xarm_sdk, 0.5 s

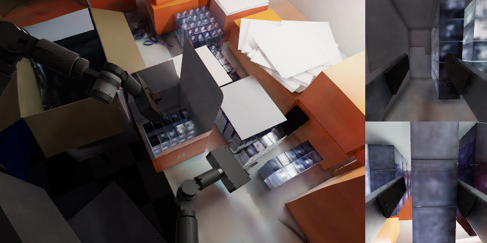R 663 -193 74, 90 -22 -37, 23 97 0, 63. L 523 178 164, 31 -12 -94, -35 -94 0, 53. Camera 266 -227 958, 33 33 -89, 71 -70 0
right.set_servo_cartesian([663.1, -193.0, 73.7, 179.8, 68.1, 166.3])
right.set_gripper_position(626)
left.set_servo_cartesian([522.9, 177.7, 163.9, 179.9, -19.2, -20.4])
left.set_gripper_position(525)

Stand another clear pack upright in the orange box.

right.set_servo_cartesian([673.9, -190.1, 82.3, 179.4, 68.2, 165.6])
right.set_gripper_position(0)
left.set_servo_cartesian([473.8, 170.0, 243.4, 180.2, -19.2, -26.5])
left.set_gripper_position(513)
